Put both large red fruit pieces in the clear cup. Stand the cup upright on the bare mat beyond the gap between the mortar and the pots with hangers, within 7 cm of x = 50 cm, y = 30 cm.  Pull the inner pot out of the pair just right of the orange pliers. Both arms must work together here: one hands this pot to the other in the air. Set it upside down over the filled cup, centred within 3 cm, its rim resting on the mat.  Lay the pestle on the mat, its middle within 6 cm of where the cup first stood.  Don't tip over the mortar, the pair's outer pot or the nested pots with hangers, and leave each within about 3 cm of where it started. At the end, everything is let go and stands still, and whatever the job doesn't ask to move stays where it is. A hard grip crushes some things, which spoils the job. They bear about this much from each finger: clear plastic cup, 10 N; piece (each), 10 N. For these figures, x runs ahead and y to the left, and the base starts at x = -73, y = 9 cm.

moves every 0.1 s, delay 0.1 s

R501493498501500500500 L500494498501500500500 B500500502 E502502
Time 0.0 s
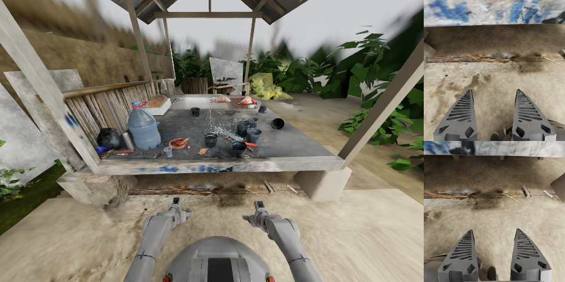C533 R566713349502587549600497501119e553607230 L450709354500584554600500499119e438607231 E500533

R501487496502499500500 L500489495502501500500
R503473488504498501491 L501478487504502500500
R504461482506497501491 L503468481506502499500
R506450475508496502486 L503457474508503499493
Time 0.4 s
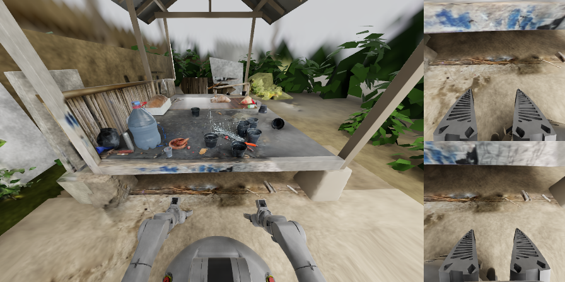C533 R567701348501583556600497503109e555605222 L450700351502581559600500497119e436605223 E500533

R506444472508496502491 L503449471509504499493
R507441472509495502485 L502447468509504499493
R505440473509495502491 L503446468510503499500
R505439473510495502486 L503446468510503499494
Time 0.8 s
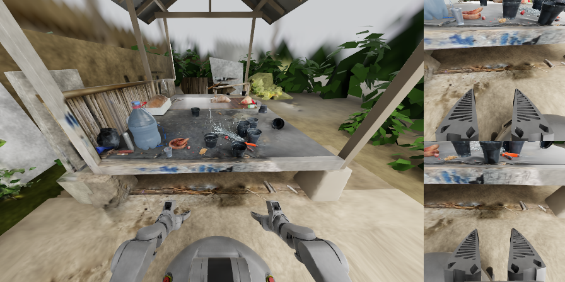C533 R570677339495575566600499508089e560598202 L451678341506572569600500492109e433596203 E500533

R503439473510495502491 L503447468509504499495
R503439473509495502485 L503454471508504499495
R503439474509495502491 L504460475507503499500
R502445476509496502488 L503473482505502500500
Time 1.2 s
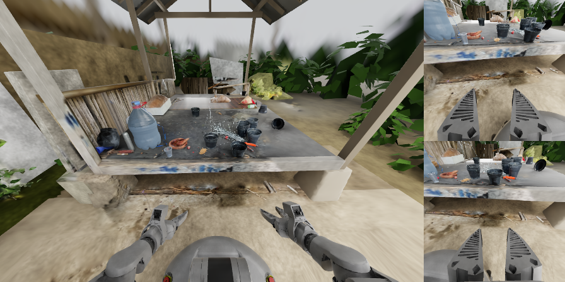C533 R573655331490566575599500514072e563588187 L452661332509563577599500488102e432585187 E500533

R501452478508496502494 L502483488503501500500
R501468484505497501494 L500492494
R500480489503498501500 L500496498
R499490494
